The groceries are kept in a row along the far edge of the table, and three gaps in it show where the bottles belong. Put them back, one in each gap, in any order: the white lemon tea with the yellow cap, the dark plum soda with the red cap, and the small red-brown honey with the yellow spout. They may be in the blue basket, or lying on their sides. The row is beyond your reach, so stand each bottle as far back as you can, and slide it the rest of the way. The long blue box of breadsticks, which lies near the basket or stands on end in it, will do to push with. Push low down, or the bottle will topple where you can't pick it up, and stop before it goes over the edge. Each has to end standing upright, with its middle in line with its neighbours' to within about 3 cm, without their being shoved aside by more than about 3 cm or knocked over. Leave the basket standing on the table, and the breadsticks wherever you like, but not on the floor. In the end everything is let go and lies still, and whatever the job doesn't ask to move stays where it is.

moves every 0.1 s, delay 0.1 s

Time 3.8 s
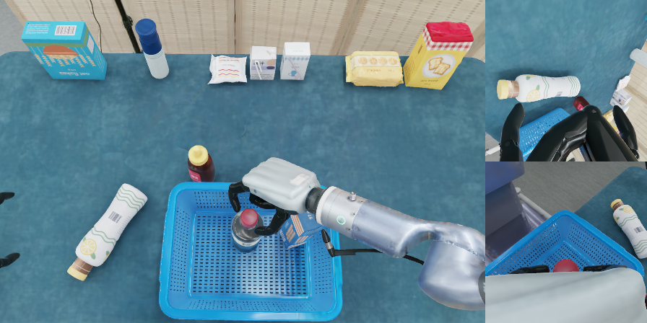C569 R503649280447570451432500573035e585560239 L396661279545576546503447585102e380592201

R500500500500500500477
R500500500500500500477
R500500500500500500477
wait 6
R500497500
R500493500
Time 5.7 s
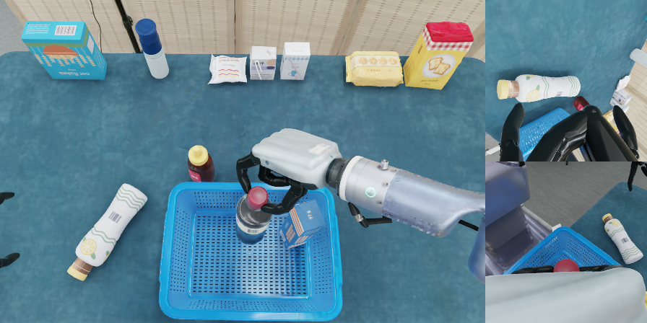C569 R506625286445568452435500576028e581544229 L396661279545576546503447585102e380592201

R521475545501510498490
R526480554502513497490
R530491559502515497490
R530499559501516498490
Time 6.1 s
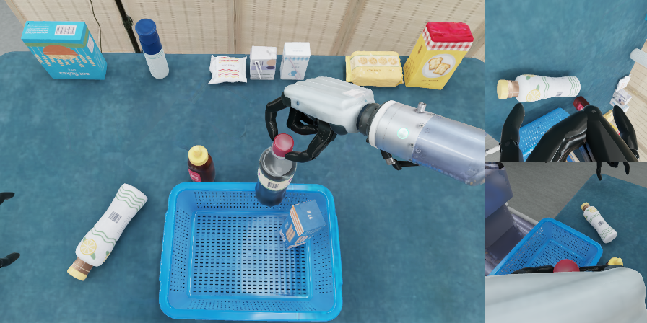C569 R516618303439570461448502585028e577541230 L396661279545576546503447585102e380592201

R531507559501518499490
R531511559502519499490
R531515559502520500490
R532518558503521500490
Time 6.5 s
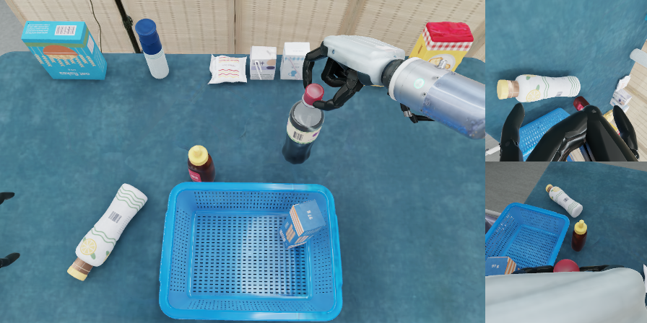C569 R529622327434572479471502596028e573548238 L396661279545576546503447585102e380592201

R533521556503523500490
R533523554502525500490
R531523549502526501490
R529522545501527502490
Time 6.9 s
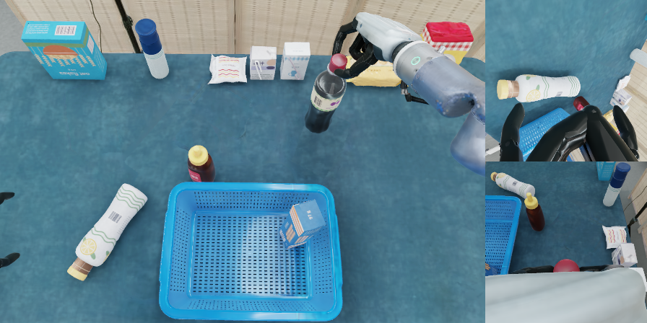C569 R544632349432573503504499600028e570561247 L396661279545576546503447585102e380592201

R529524538502528504490
R528525534502528504490
R519525522501520500490
R510522513500515503490
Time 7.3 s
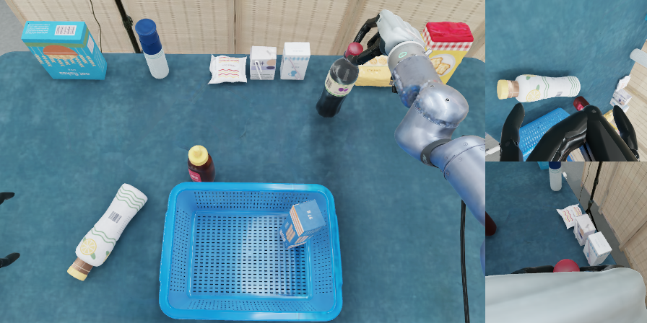C569 R556643363436571530541498591028e564577253 L396661279545576546503447585102e380592201

R500516506500506502490
R499509503500502503490
R500502503
R500500502
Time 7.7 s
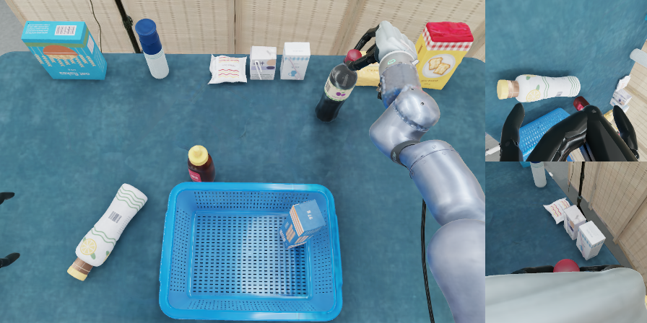C569 R557650366437570535548500587028e559586255 L396661279545576546503447585102e380592201

hold
hold
hold
hold
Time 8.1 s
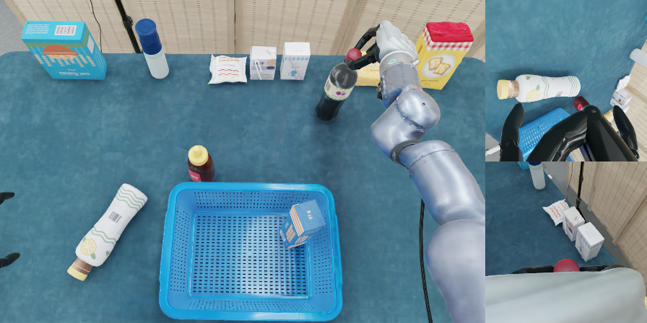C569 R557650366437569535549500587028e559587255 L396661279545576546503447585102e380592201

R500499500500500500534 L500502500499498499464
R500499500500500500534 L500504500498495497464
R500500501500500500525 L502508501496490494485
R500500501500500500507 L502511501495486492500
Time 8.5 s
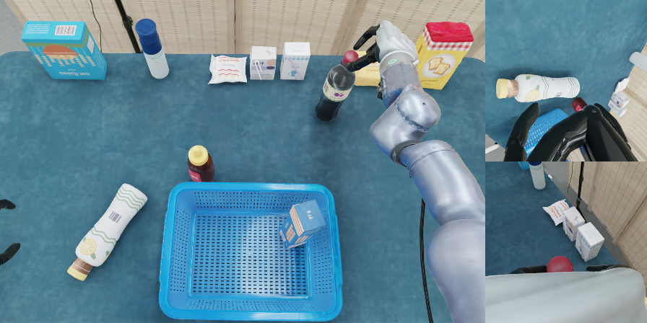C569 R557650366437570535548500587049e559587255 L396662279544576547497449586065e380592200

L504514500493483490500
L504515499491482489500
R500497500 L505515498490483489500
R500493500 L505513497490484490500
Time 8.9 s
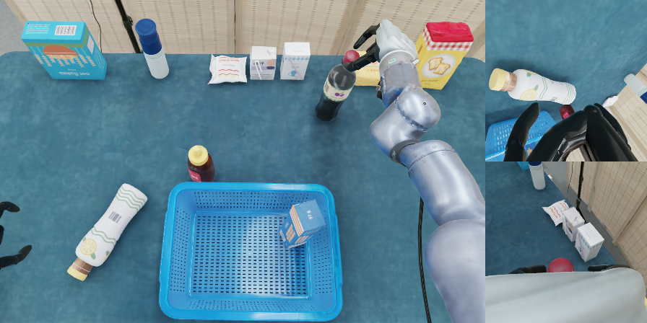C569 R557650366437569535549500587051e559587255 L397667278542576549471460587065e380595200

R501480499498500500500 L506512497490485491500
R501469498497500501500 L506511497491486492500
R505467491496498505500 L507510496491488493500
R509474481493496507500 L507510495490489493500
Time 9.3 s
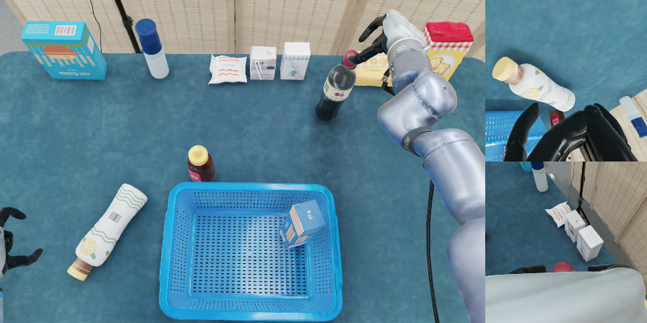C569 R557641364436571530546504589051e564580253 L399673276541579545448479583065e381598204

R517479473493494509500 L507509495490490494500
R518481469495492511500 L507509494490490495500
R522486461497491511500 L508508493490491496500
R524486456499491511500 L508507492490491496500
